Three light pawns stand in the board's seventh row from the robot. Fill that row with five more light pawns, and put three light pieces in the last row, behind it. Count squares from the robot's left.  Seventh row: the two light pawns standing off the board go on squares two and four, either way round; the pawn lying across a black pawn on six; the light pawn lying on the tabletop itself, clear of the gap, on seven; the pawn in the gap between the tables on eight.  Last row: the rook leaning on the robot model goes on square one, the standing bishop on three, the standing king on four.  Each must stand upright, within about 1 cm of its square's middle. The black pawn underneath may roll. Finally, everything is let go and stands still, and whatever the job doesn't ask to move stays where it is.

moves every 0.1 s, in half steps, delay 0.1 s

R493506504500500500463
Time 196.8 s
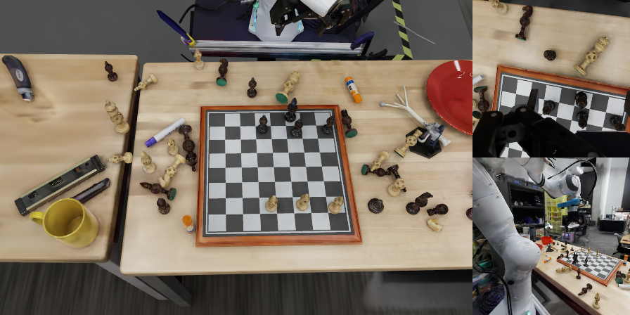C563 R533646398480595522597517516084e537568502

R484512509500500500463
R461526519502496499467
R438540529502492499477
R407558545505484496487
R386572557505478493500
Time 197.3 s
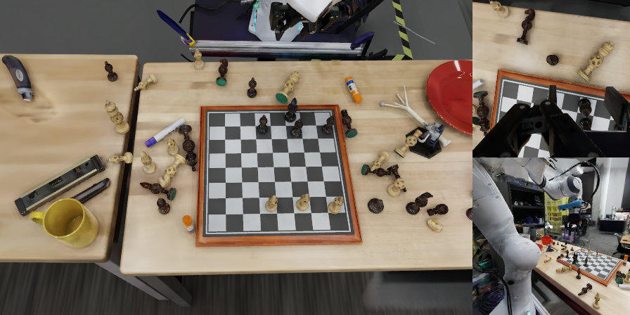C563 R530649399480595524597516517051e537568502

R369584568506472492500
R365590575505470490500
R364592578507468489500
R366592577507466489500
R373588573507468489500
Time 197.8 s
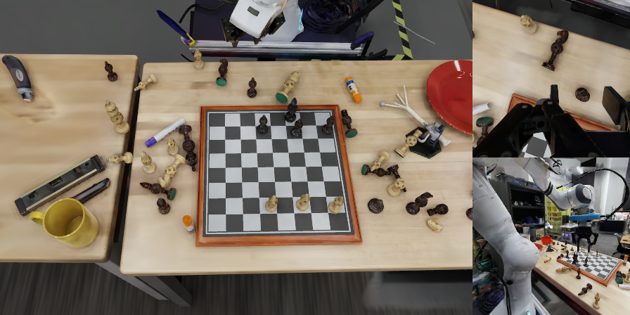C563 R503667412482594528594508533047e534569506

R379586568505468490500
R397578558505472490500
R411572549505476493500
R430564538503484495500
R444556529502488499500
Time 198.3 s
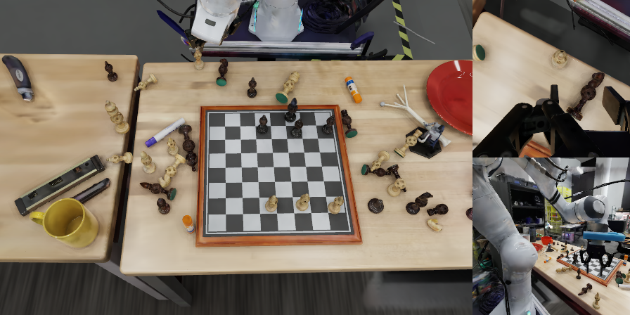C563 R483683424483594530588501548047e532569506

R461544519500492500500
R473532512500494500500
R482518507
R487508503
R488502502
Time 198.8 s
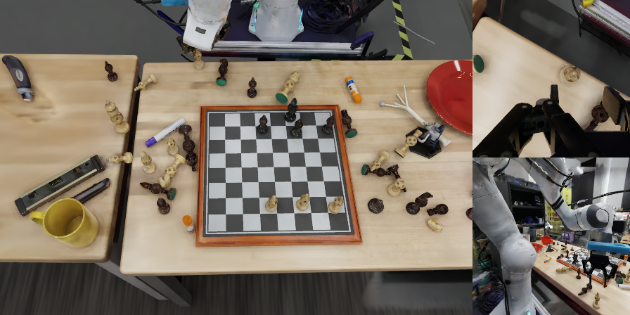C563 R478690427483594531587499550047e531568503

R488500502
R488500502
R491500502
R494500502
hold
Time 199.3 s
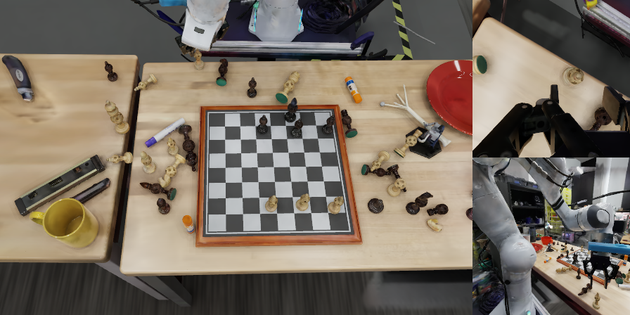C563 R477690427483594530586500551047e531568503

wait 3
R501506504
R499514508
R494532515
R492548522
R490554522
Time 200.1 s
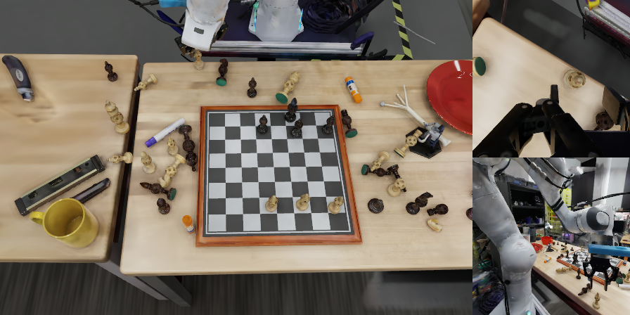C563 R476692428482594529585500552047e531568502

R490552519
R492540512
R492528506
R494516502
R496510501
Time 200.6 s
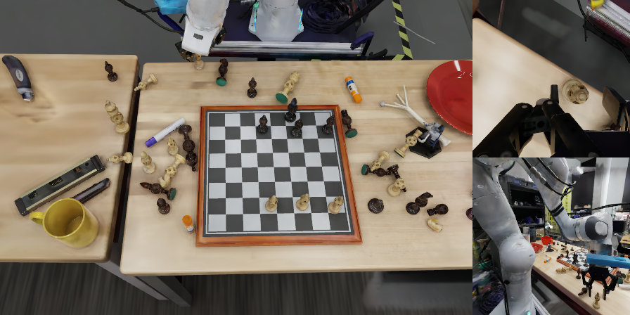C563 R475700432483594529585500552047e530568499

R496506501
R497504500
R497504500
R497504500
R497502500501502502460
R497502500501502502460
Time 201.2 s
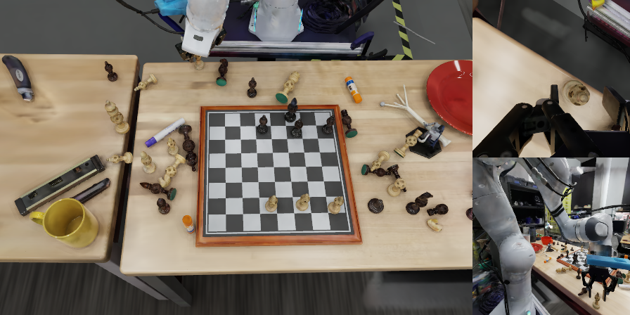C563 R475701432483594529585499552047e530568498

R496500498500502503460
R496498498498502501466
R497498497500502500476
R499498498500502500480
R499498498500500500480
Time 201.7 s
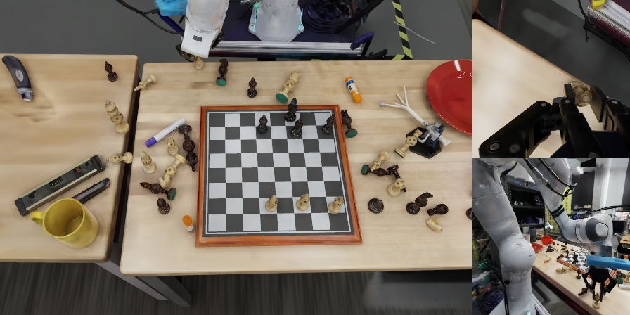C563 R475701432482594529586500552020e530568498

R499498498500500500480
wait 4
R501490502
R501478502
R506452495
R514428488
R540418458500492497490
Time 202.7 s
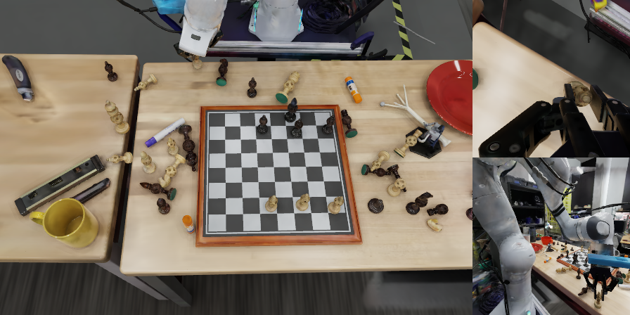C563 R473698431482594529586501551020e530568499

R567420430499486496490
R592430398498478494490
R608440380500470494490
R615446369502468493490
R615450364505466493490
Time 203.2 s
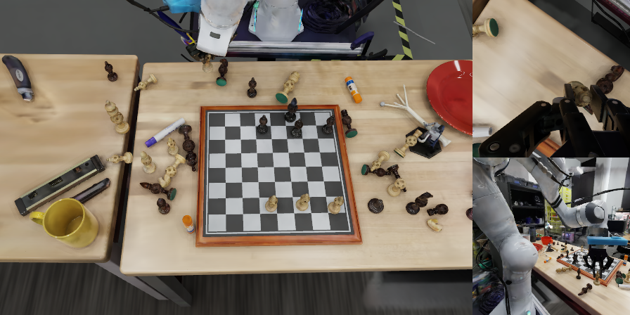C563 R485685414478595524580503560020e531568500

R610452360506466495490
R608454359508464494490
R607456357509464495490
R609456356509464495490
R610458355509464495490
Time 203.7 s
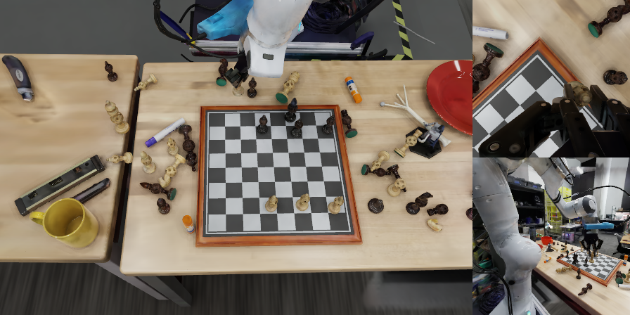C563 R504676388474595517565504575020e532567487

R612460353510464497490
R612466353510464497490
R613470352510464497490
R613480349512464498490
R617488347512464498490
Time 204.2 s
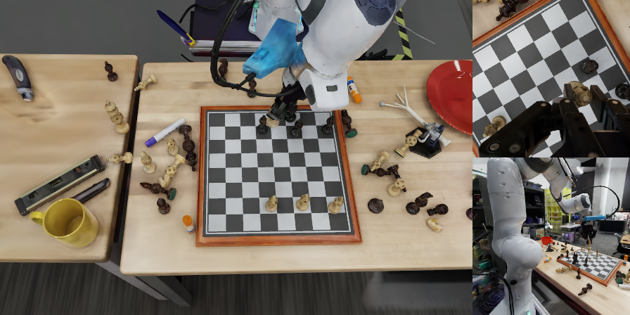C563 R523668360470595511547505588020e537570468

R613500352512466498490
R611510356512468498490
R599522375512474498490
R589530388512478498490
R570536412510484497490
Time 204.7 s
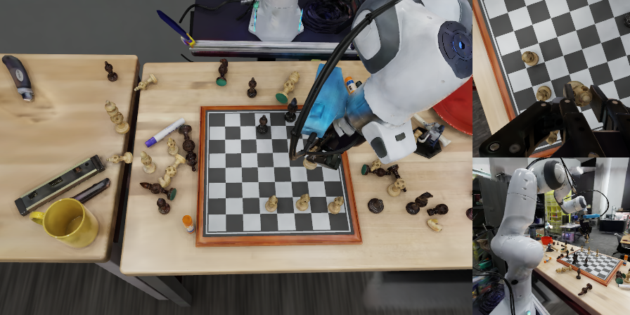C563 R541668334466594506530504595020e544579447

R557540431509490498490
R542534457509492498490
R533528477507494496490
R525516492507496496490
R521506500507496496490
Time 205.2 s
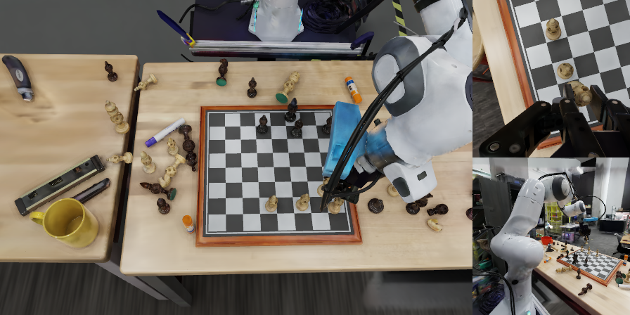C563 R548675323465593506526503597020e548588435

R519500504506496495490
R519498507506496495490
R519498510506496495490
R519500510507496496490
R518500509506496495490
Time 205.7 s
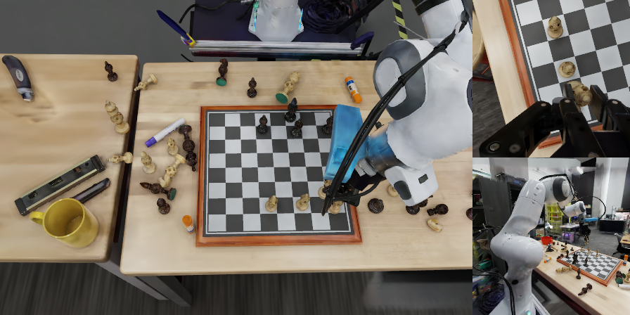C563 R548675323465593507525502597020e548589434

R514502504
R507502502
hold
hold
hold
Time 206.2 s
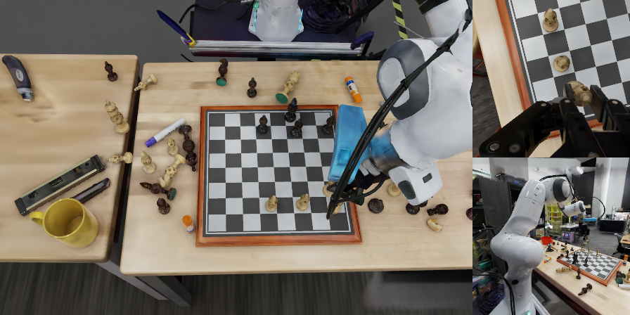C563 R550675324467594508524500597020e549589433

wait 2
R497506500
R497514500
R497534500
R496554501
R496570498
R496576498
R496566498
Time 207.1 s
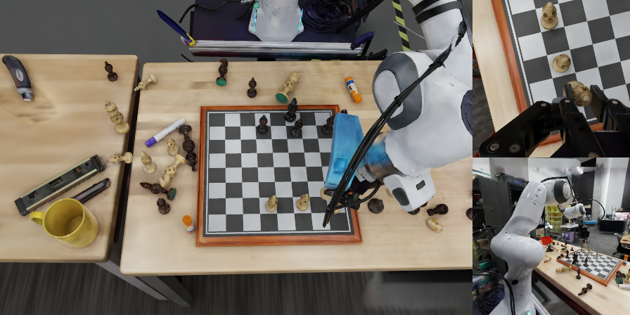C563 R550682324467594510523498597020e549591432

R497554500
R497544500495504497490
R498536501493504498490
R498532501493504498490
R501522502494504500490
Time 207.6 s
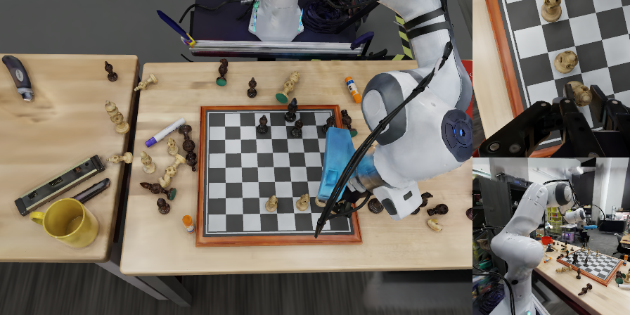C563 R550691323467594511523497597020e549593429

R501520502494504500490
R503520500494504500490
R503524500494504500490
R501522502494504500490
R501520502494504500490
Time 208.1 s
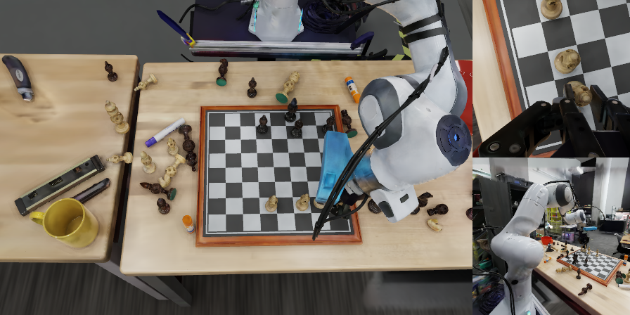C563 R549694324467594511522497597020e549594429

R501518502493504498490
R501514502492504499490
R501510502494504500490
R501506502494504500490
R501506502494504500490
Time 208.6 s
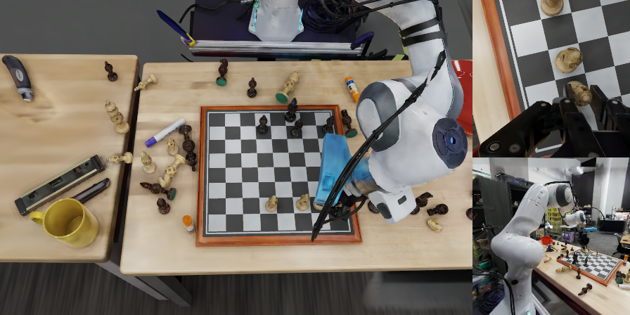C563 R550696323468594511522497597020e549594428

R501504502494504500490
R501504502494504500490
R500504503494504500490
R498502504
R498502504
R500502506
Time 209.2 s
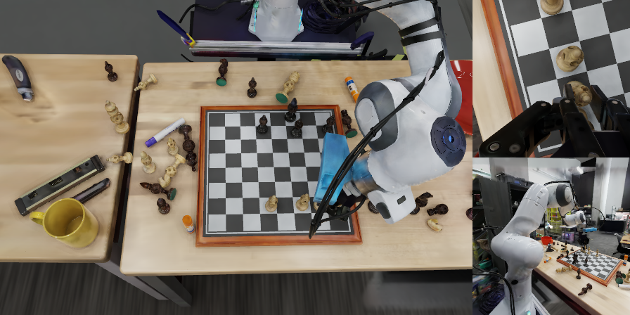C563 R550696323468594509525499597020e549594429

R498502504
R498502504
R498502504
R498502504
hold
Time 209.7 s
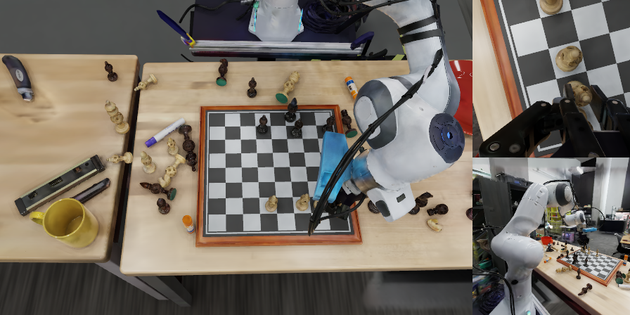C563 R550696323469595508525500597020e548593429

R497502503501500502514
R498502501501500502514
R498500501501500502514
R499498498501500502507
R499492493
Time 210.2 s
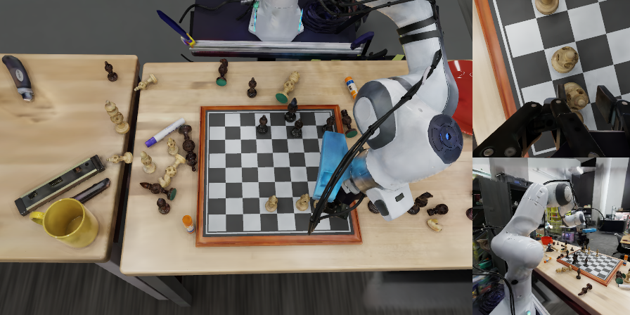C563 R550698325468594509525499597034e548593429

R499490490
R501490492
R499492493
R499494496
hold
hold
